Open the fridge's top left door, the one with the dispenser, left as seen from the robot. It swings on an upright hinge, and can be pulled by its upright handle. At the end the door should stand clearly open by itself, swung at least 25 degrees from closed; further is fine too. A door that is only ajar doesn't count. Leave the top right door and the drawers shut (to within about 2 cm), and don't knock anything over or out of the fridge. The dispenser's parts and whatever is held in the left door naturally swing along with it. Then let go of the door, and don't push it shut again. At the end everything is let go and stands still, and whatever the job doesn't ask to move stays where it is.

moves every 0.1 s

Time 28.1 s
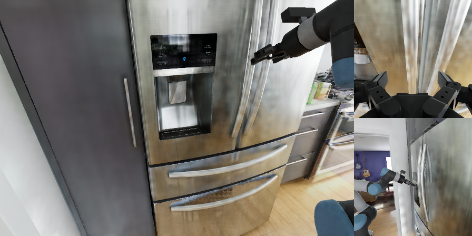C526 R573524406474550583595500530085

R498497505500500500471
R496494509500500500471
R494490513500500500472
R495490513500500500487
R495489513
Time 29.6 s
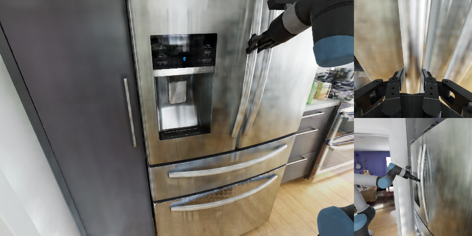C526 R568515418474550582595500530030

R500498502
R500498501
R500498501
R500497501
hold
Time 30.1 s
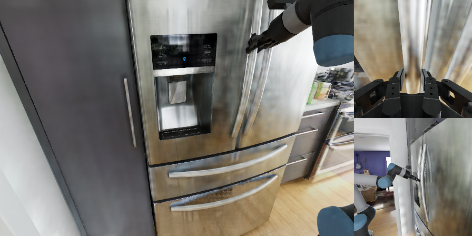C526 R568515418474550582595500530030

hold
hold
hold
R500500500500500500483
R500500500500500500483
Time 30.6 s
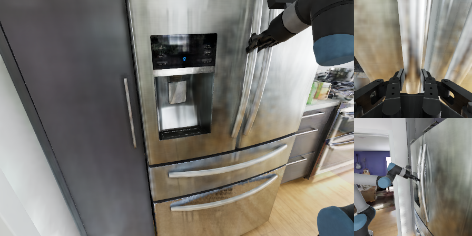C526 R568515418474550582595500530026

R500500500500500500484
R501501497500500500490
R500500499500500500490
R501500497500500500490
hold
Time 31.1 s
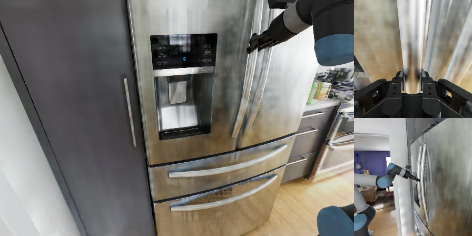C526 R568515418474550582595500530023

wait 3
R501500499
R501500497500501500490
R501500495
R501500493500503500490
R501500491500503500490
R501500489500504500490
R501500486501503500490
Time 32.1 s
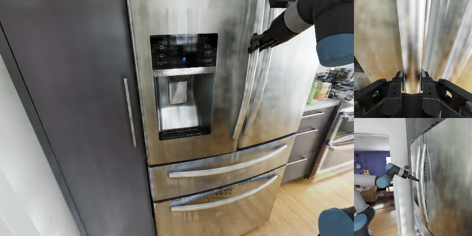C526 R568515414477550583596500527023

R501500485501504500490
R501500484500504500490
R500501485500505500490
R500500484500505500490
R500500484500505500490
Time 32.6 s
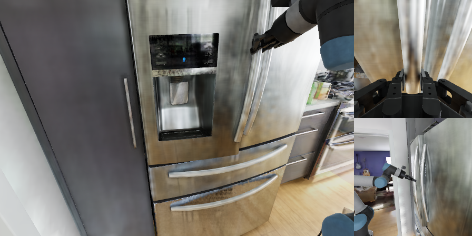C526 R568515408482550585598500521023

R500501484500504500490
R500500485500504500490
R500500485500504500490
R499500484500504500490
R499500484501504500490
